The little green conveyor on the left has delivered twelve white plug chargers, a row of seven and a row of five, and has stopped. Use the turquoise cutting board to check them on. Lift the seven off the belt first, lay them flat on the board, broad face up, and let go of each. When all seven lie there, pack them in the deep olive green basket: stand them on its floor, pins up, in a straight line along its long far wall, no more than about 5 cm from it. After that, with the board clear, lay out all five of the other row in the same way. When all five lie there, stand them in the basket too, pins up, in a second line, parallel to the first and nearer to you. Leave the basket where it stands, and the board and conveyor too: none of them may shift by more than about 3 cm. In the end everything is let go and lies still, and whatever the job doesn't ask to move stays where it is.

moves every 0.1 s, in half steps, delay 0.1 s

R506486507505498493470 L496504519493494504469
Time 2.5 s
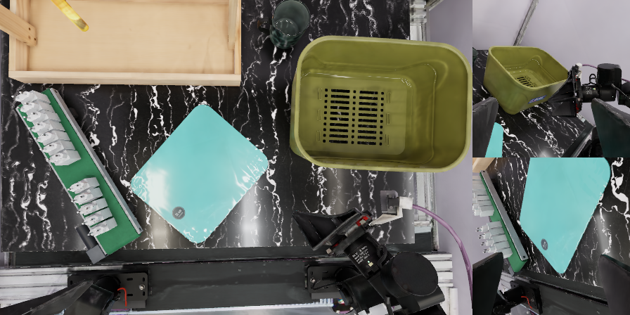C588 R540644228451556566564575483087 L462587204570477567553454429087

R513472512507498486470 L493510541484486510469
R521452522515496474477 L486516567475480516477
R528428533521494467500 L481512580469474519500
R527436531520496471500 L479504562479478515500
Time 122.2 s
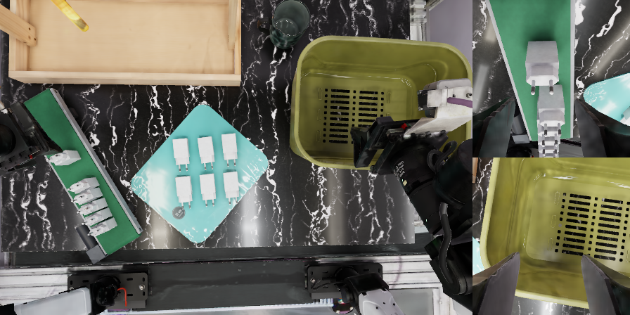C588 R563622269493564577599497511057 L404653253502600509589494546056

hold
hold
hold
hold
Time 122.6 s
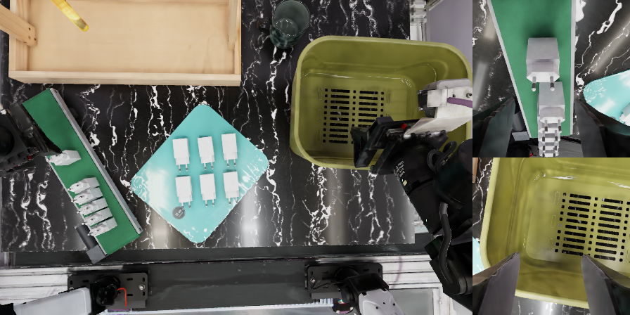C588 R563622269493564577599497511057 L404653252503600508589493546056

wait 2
L502530498491504498500
L501552496485506497500
L503566495481506496500
L503562493481506496500
L503552495485506497500
L502540498489506498500
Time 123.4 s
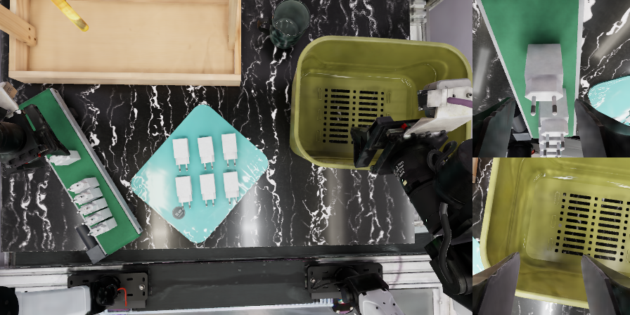C588 R563622269493564577599497511057 L404662252506600498589496545056

L502536498491504498500
L502532500492504500500
L502530500492504500500
L502526500494504499500
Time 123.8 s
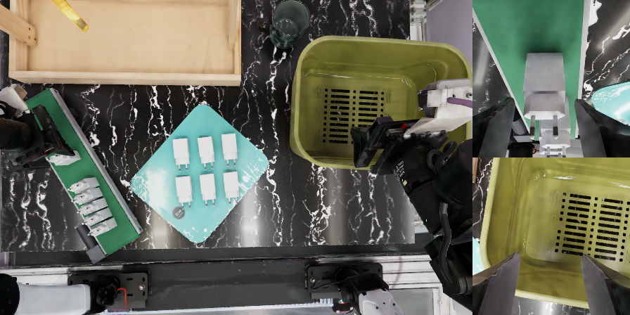C588 R563622269493564577599497511057 L404666252507599493589497545056

L502524500494504499500
L502522500
L502518500496502501500
L502512502
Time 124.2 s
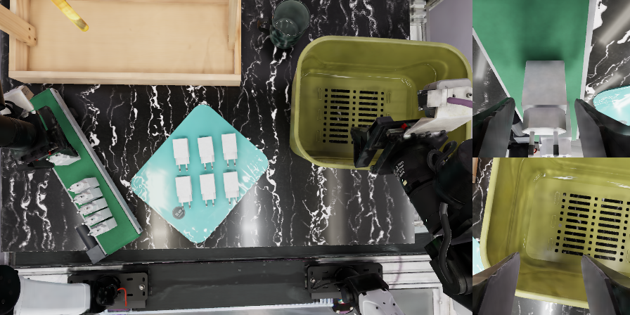C588 R563622269493564577599497511057 L404669252508599490589497545056

L502508500
L502506500
hold
hold
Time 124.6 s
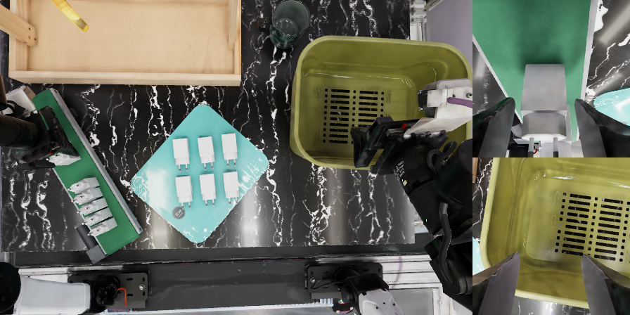C588 R563622269493564577599497511057 L404670252508599490589497545056

hold
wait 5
L501502496
hold
hold
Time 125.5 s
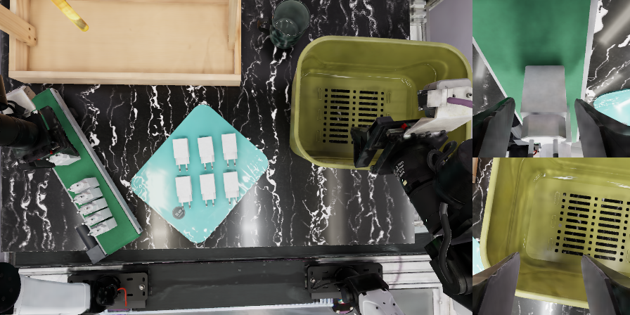C588 R563622269493564577599497511057 L404670251508599490589497545056

hold
hold
L500498500500502500471
L500498500500502500471
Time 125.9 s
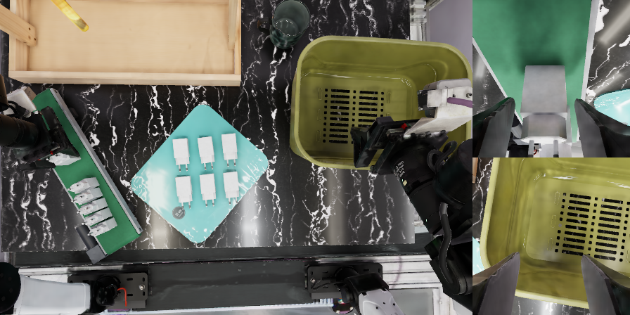C588 R563622269493564577599497511057 L404670251508599489589497545049

L500498500500502500479
L500498500500502500492
L500498500500500500492
L500498500500500500492
L499468504511500502490
L498440509520500506490
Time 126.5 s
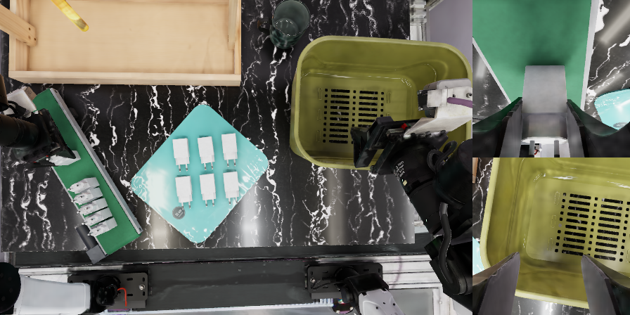C588 R563622269493564577599497511057 L404670251508599489590497544036

L506420519537500510490
L517404529550500514490
L535410537561502515490
L547428547565500514490
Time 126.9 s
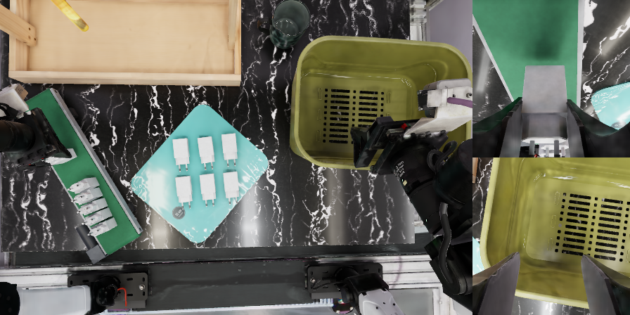C588 R563622269493564577599497511057 L406661252504600505591495541036

L559458553565498514490
L564474560566496512490
L567484563570494511490
L568484569574494510490
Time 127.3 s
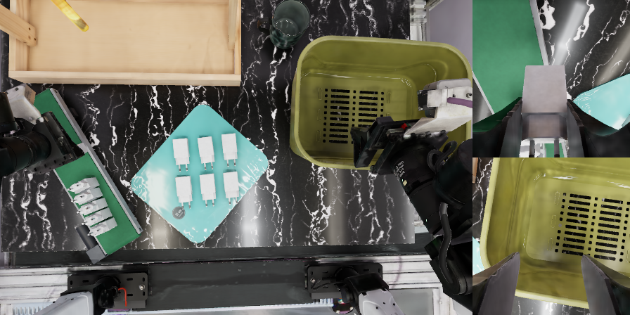C588 R563622269493564577599497511057 L418661254499596527593491535036

L570486568578492511490
L573486570582492509490
L574488566584492508490
L573484562585490506490
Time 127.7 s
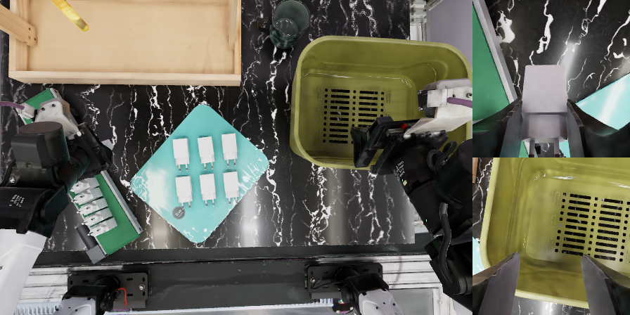C588 R563622269493564577599497511057 L431668254495587550595490529036

L571478554587490503490
L570472548590490501490
L567462534590490499490
L565454527592490498490
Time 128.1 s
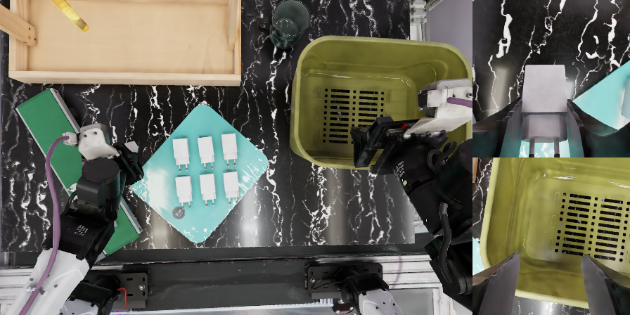C588 R563622269493564577599497511057 L442677252492571570597490521036

L562438511593492496490
L557428498593492494490
L535424509574490490490
L526428496563490490490
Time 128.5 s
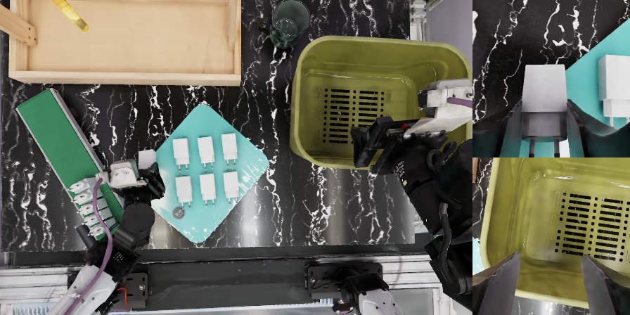C588 R563622269493564577599497511057 L452679246495546588599490511036

L523432483557490491490
L517446474548492494490
L519464457536496498490
L510462455533494499490
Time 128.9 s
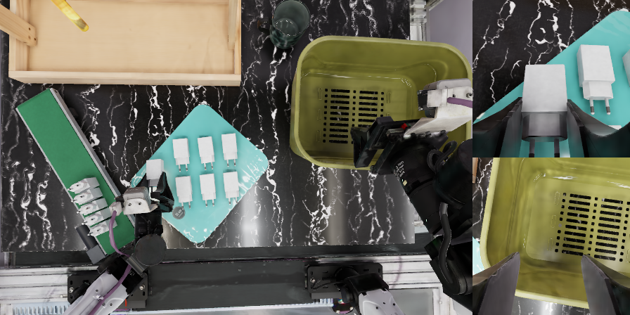C588 R563622269493564577599497511057 L456677240496531595599492506036

L504464464526492498490
L503482458515494505490
L493492467508490508490
L490506463501490514490
